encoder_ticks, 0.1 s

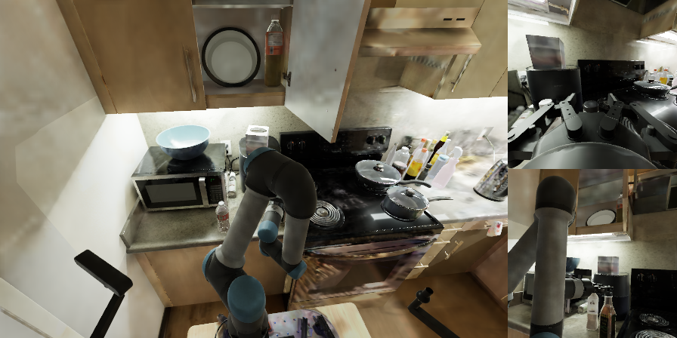R joints -238 -59 148 -266 -59 -1, 455 -239 245, 89 -46 -4, -46 -89 0, 67. Camera -300 23 935, 80 -13 -58, -16 -99 0
-661,1376,3730,-981,1372,2032,67

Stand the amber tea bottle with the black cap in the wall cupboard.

-651,1399,3716,-991,1362,2032,62
